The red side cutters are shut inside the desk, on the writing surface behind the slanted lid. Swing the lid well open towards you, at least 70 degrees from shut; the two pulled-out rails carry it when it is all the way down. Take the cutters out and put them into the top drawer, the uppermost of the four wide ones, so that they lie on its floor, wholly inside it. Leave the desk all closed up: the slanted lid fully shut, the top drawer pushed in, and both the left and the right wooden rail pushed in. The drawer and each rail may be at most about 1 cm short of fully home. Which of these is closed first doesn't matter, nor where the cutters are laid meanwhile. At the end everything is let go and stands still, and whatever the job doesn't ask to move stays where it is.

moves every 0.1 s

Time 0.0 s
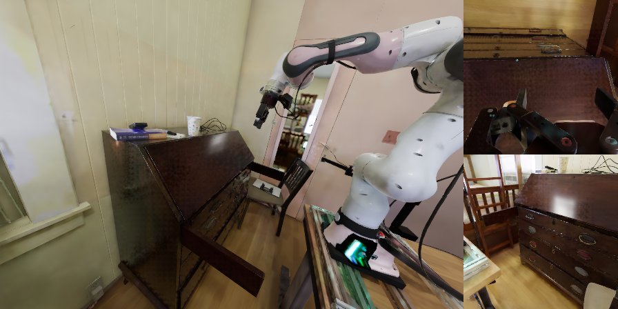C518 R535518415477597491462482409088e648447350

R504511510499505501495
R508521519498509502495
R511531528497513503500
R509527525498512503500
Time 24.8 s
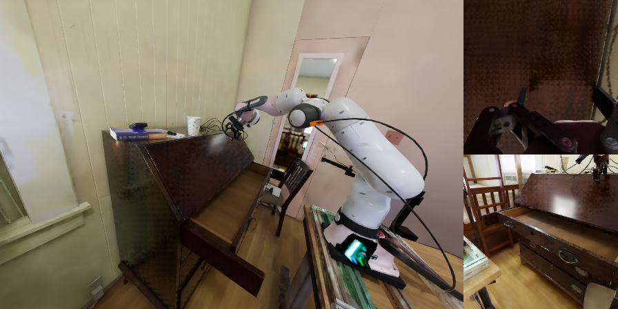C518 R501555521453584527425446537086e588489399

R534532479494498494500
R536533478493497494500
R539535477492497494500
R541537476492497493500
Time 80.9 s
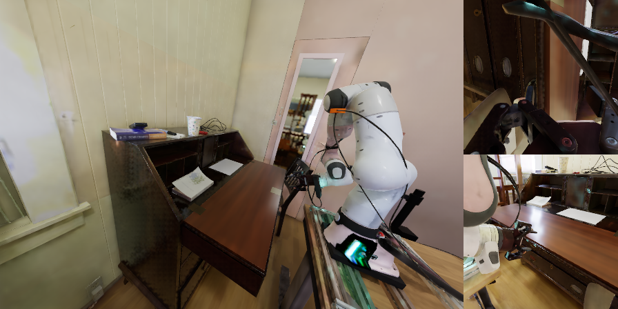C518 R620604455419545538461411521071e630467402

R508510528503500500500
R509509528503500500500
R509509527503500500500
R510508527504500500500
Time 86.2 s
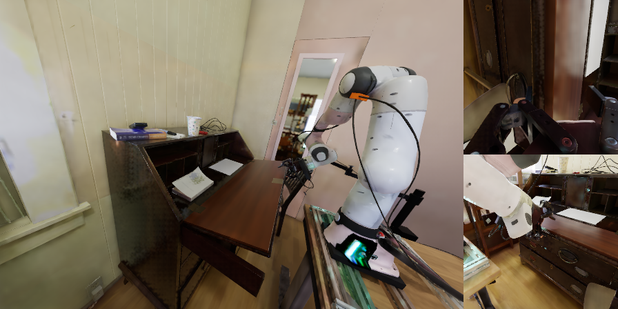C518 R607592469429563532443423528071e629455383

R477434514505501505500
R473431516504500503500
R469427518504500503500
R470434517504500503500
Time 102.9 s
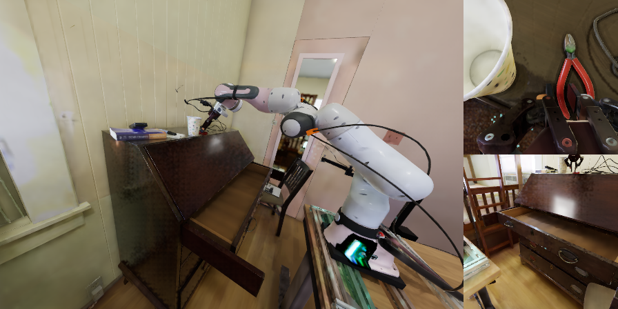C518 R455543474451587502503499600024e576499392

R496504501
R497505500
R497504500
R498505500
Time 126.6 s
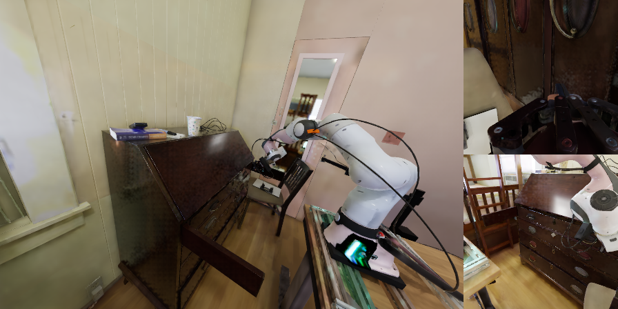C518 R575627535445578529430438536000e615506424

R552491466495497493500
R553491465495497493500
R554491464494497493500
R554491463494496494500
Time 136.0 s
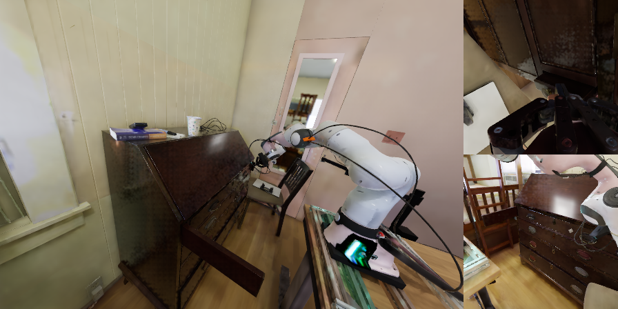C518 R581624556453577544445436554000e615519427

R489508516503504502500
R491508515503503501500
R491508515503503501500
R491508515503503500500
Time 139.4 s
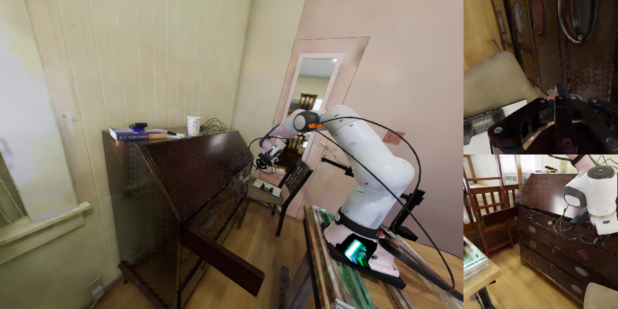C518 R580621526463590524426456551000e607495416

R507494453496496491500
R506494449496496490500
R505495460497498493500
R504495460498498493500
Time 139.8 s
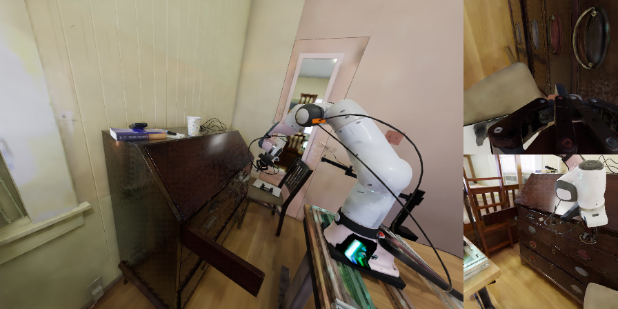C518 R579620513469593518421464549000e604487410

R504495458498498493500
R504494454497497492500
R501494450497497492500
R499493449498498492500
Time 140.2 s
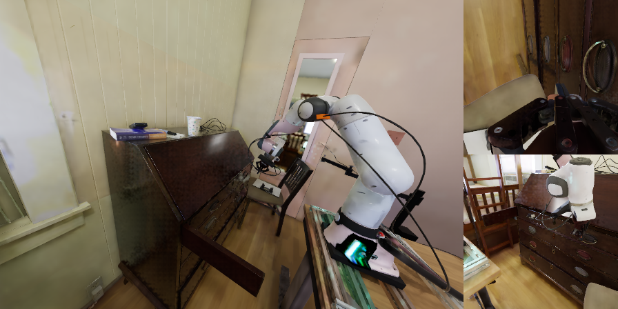C518 R577619501474596513416471546000e601481404

R498492449498498492500
R501494463499499494500
R501494464499499495500
R500494464500499495500
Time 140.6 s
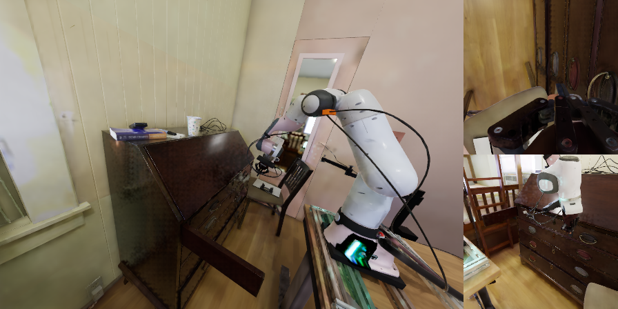C518 R575618487479597509414477545000e599476397

R499494459500499495500
R499494468500500496500
R497494466500500496500
R496494465500500496500
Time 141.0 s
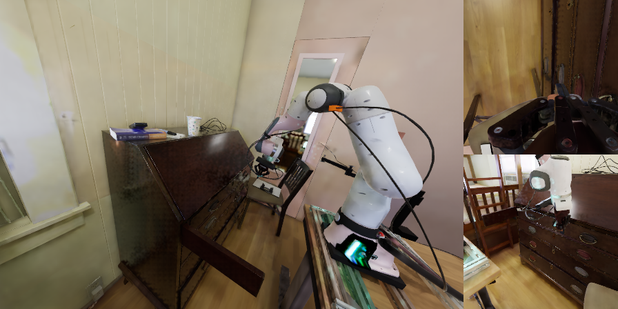C518 R572617476482598506412481544000e598472392

R495495461501500496500
R496495469501500496500
R495495468501500497500
R494495466501500497500
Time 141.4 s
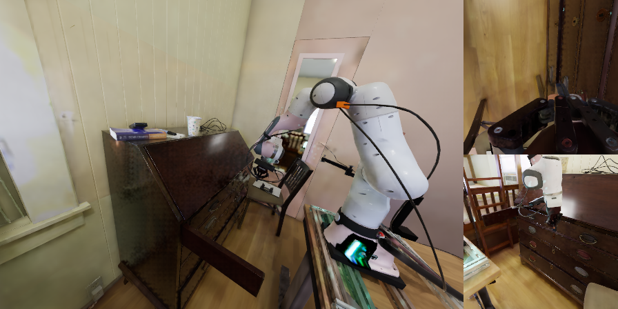C518 R568617464485599504411485543000e597469386

R492495463502500497500
R494495470502500498500
R492495469
R491495467502501498500
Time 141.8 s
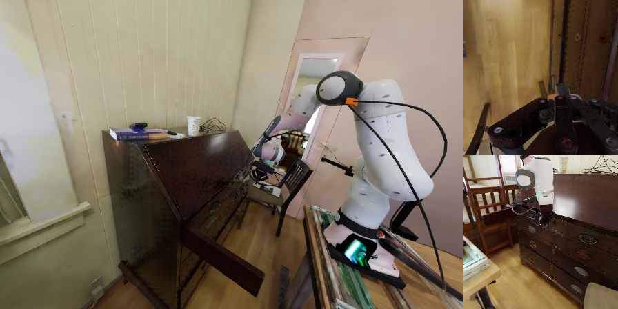C518 R565617453487599503410487542000e596466380

R489496464
R491496471
R490496470
R489496469502501499500
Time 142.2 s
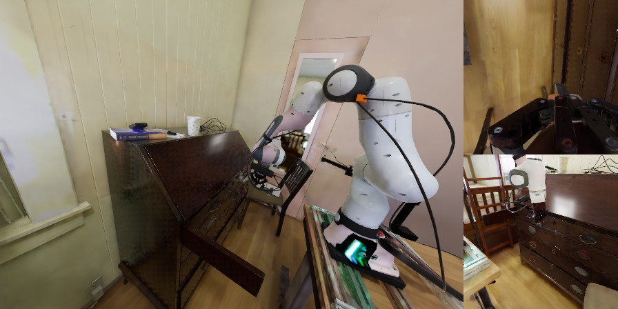C518 R560618442489599503410489542000e596464375

R487496465
R489496473
R488496471502501499500
R488496469
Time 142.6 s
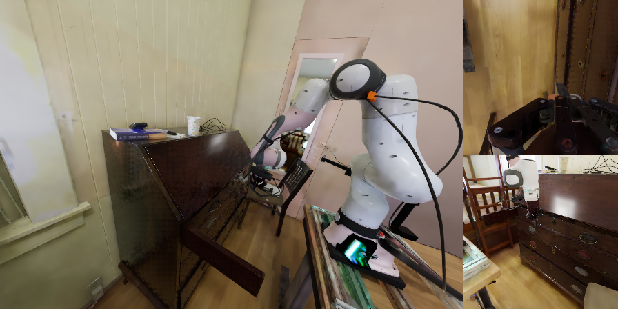C518 R556618430490599502410490542000e596462370

R486496465
R489496474
R490496472502501500500
R490497470
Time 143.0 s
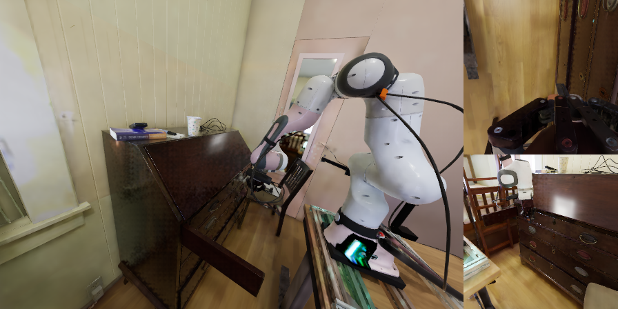C518 R552618419491600502410491542000e595461365

R489497465502501499500
R491496474
R492497472
R493497470
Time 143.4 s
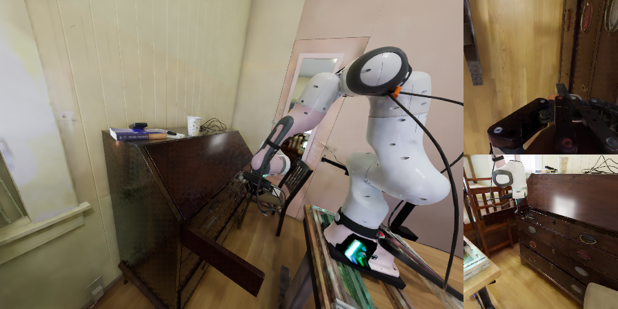C518 R549618408493600501410493542000e595460360

R494497466
R494497461
R495497458
R496497458
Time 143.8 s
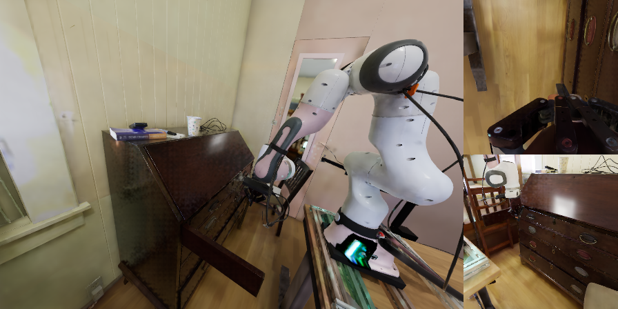C518 R547619394494600502409494542000e596459354

R499497458502502501500
R501498458
R502498459
R504498460
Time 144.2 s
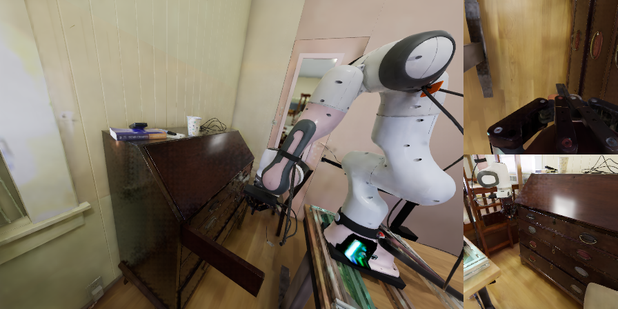C518 R548620380495600502410494542000e597458348

R506498459502501502500
R507498459501501503500
R509498459501502503500
R511498460501502503500
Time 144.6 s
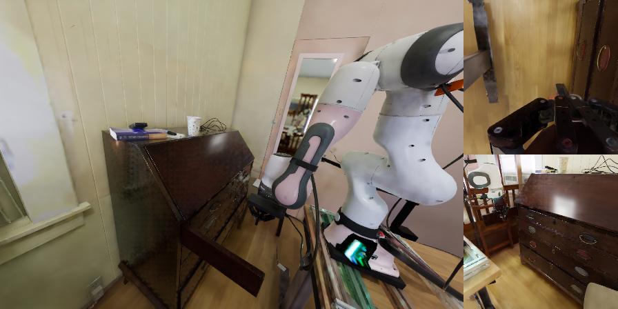C518 R551621366495600502409495541000e599458344

R512498460502503503500
R508497473502503503500
R509497472502502503500
R511498470502502503500
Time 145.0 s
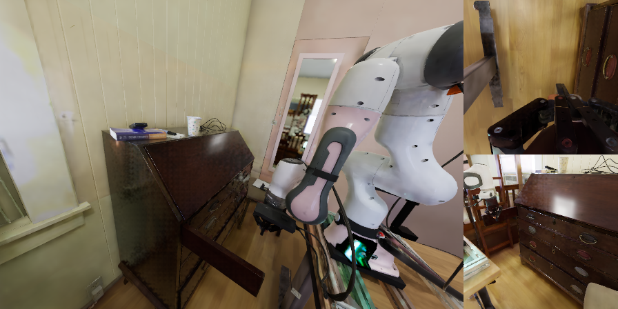C518 R555621354494600502409494541000e600457340

R513499465501503503500
R510498472501503503500
R510498471502502503500
R510499470502502503500
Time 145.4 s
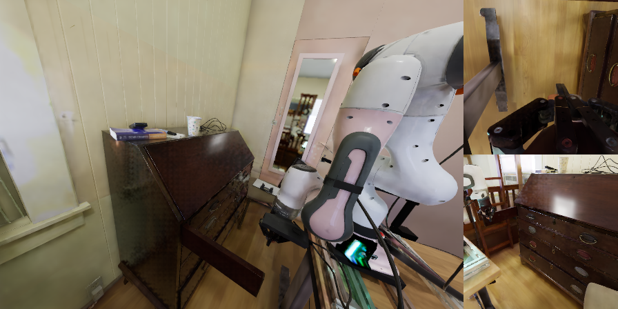C518 R559622344494600502409493541000e602457336

R512499464502503503500
R509500472502502503500
R507501470502502503500
R505502467502503502500
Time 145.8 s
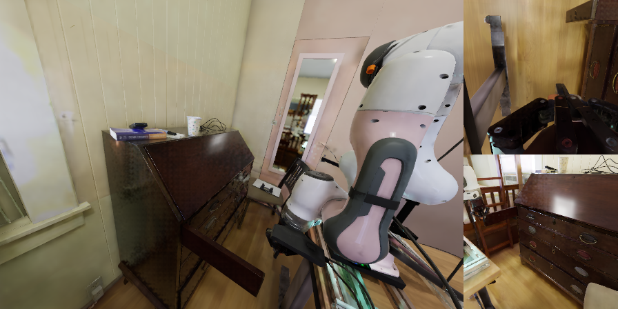C518 R563621333492600502409492541000e604457331

R503503468502503502500e508507465
R496505463502503502500
R489507462
R484509467
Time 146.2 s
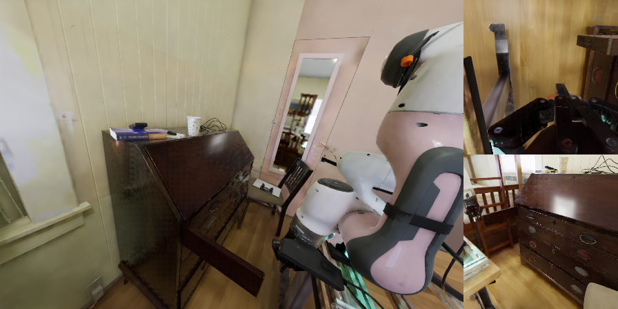C518 R564621321491600502410491542000e609458322

R484508480
R483509487
R482508490
R481507490
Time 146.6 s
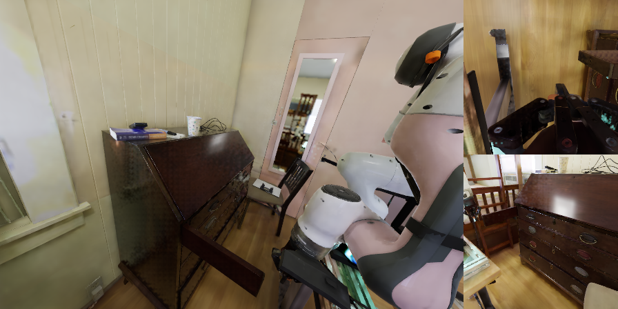C518 R562622315491600503410491543000e611459317

R482506490
R484506491
R485506492
R486506492
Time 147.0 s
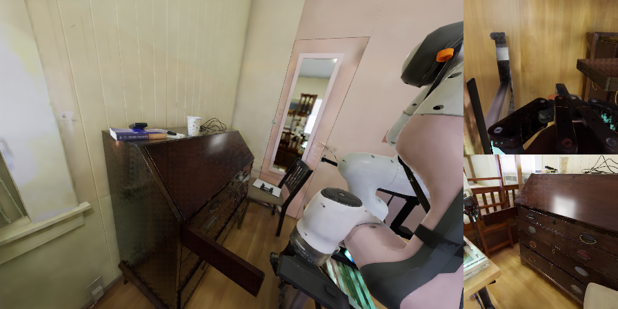C518 R560623312491600503410491543000e612460314

R485505492
R486505493
R487505496
R488504498
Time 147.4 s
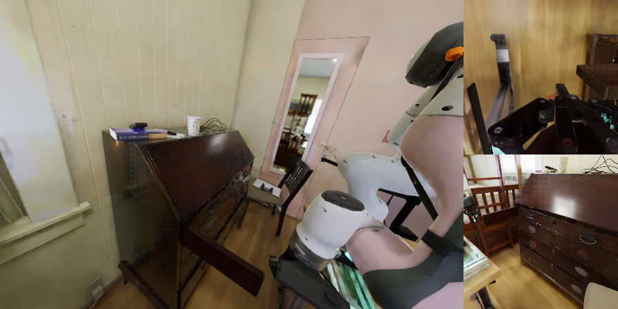C518 R559623310491600503410491543000e612461312

R489504500
R490504501
R490503500
R490503500
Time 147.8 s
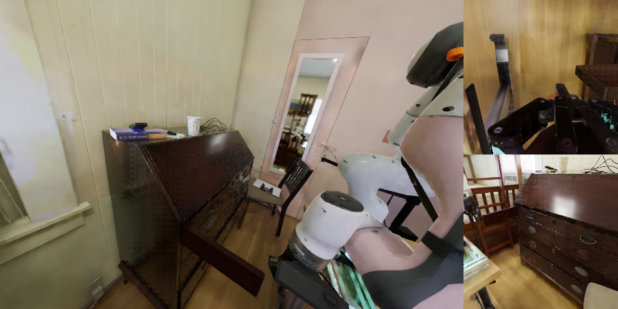C518 R558623310491600504410490543000e612461312

R492503500
R494503500
R497502500
hold
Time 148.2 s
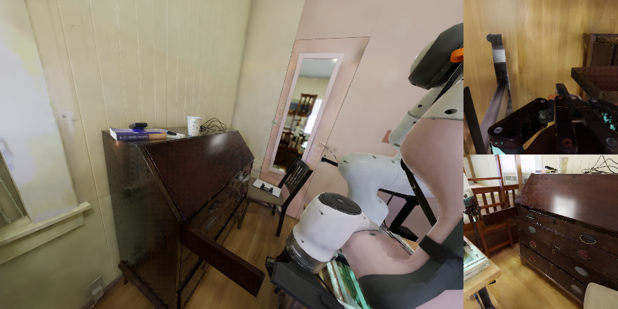C518 R556624310490599505411489543000e611462310

hold
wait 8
R495499502
R489500505
R483501507
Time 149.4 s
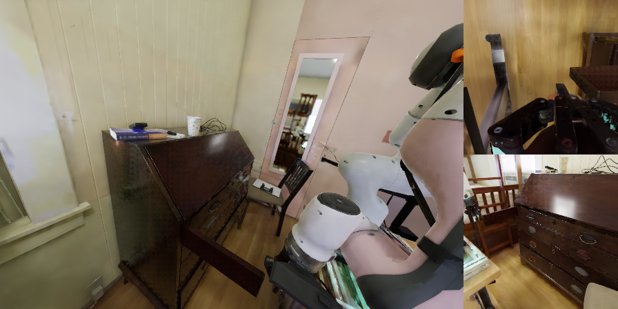C518 R556624310490599505411489544000e611463309

R480501507
R480502508
R481503509
R483504509501497499500
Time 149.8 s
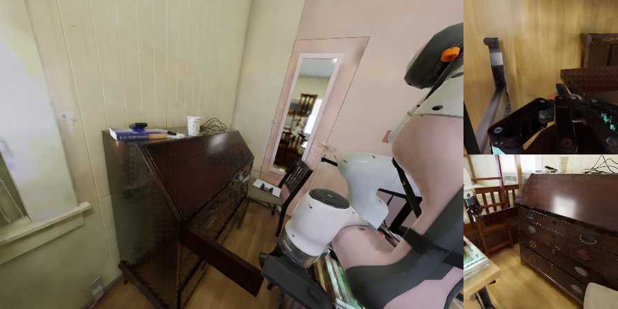C518 R551623312490599504412490546000e610463310

R484505509501497499500
R480505511501497500500
R476505514502497500500
R465505519503497502500
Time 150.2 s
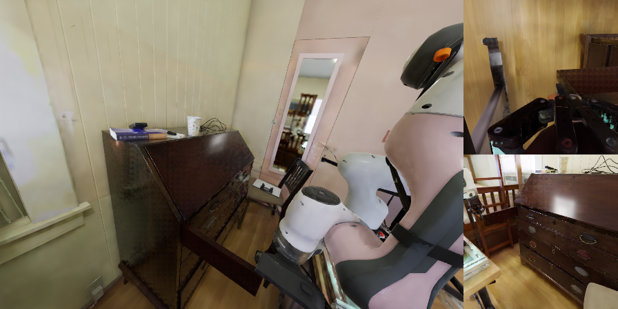C518 R548623313491600503412490546000e608463311

R454505525504497505500
R445505529505497507500
R440505531506497508500
R444505530506497508500
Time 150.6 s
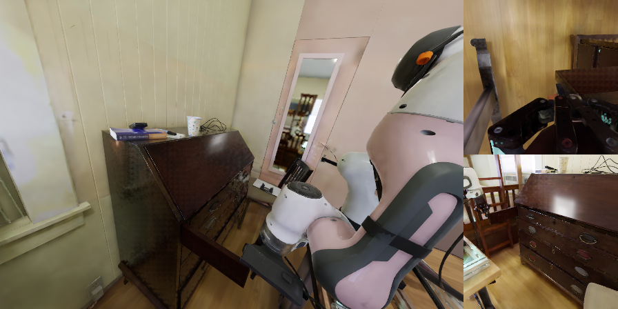C518 R537623318487599504412487546000e604466311

R444505530507497509500
R443505530507497509500
R447505528507497509500
R445506529507497509500
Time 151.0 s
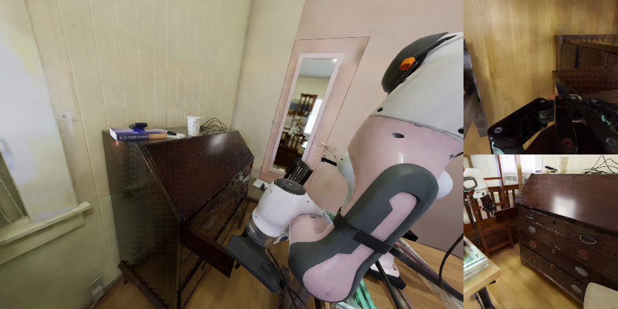C518 R525623324481598508413479545000e598469310

R444506530507497510500
R447506528507497509500
R446506529508498512500
R445506529510498515500
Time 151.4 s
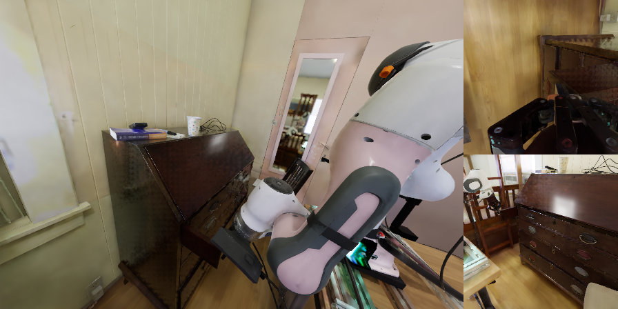C518 R513623330472595512415470544000e592474311

R449507528510498515500
R447507528510498516500
R446507529510498516500
R449507527510498515500
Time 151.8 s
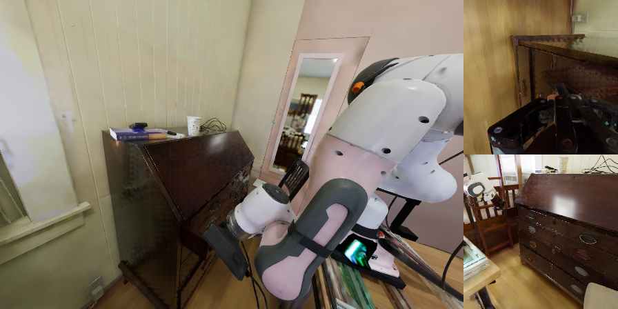C518 R500623336459589519421455541000e584480313

R447507528510498516500
R447507528510498517500
R450507527509499516500
R454507525507500514500
